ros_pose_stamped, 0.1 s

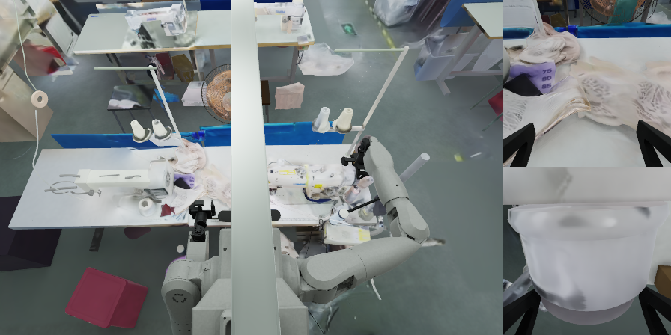R 575 -578 225, -13 1 -99, 99 -2 -13, 89. L 456 255 135, 94 2 -34, 1 -100 -2, 89. Camera -117 -10 1471, 51 0 -86, -2 -100 -1
right_pose: {position: {x: 0.5755, y: -0.5776, z: 0.2247}, orientation: {x: -0.712, y: -0.699, z: 0.042, w: 0.048}}
right_gripper: {position: 0.0894}
left_pose: {position: {x: 0.4563, y: 0.2551, z: 0.1345}, orientation: {x: -0.818, y: 0.001, z: -0.575, w: 0.010}}
left_gripper: {position: 0.0895}

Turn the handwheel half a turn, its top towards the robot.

right_pose: {position: {x: 0.5709, y: -0.5791, z: 0.2140}, orientation: {x: -0.710, y: -0.703, z: -0.018, w: -0.014}}
right_gripper: {position: 0.0816}
left_pose: {position: {x: 0.4563, y: 0.2549, z: 0.1345}, orientation: {x: -0.818, y: 0.001, z: -0.575, w: 0.010}}
